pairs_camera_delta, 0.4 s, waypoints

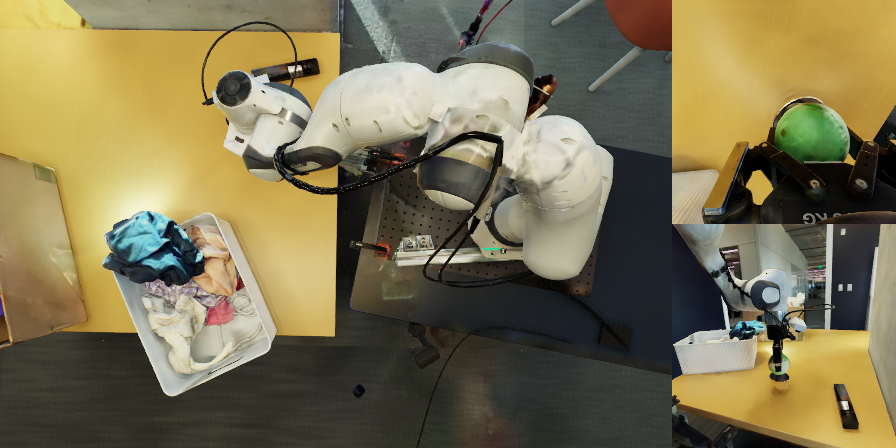R -180 -220 1032, 1 7 100, 95 -32 1, 83. Camera 1122, 0 -7 -100

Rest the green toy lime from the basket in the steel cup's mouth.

position x=-2 y=+2 z=+16 rotation rx=+0.0 ry=+0.0 rz=+0.1 grip=-40
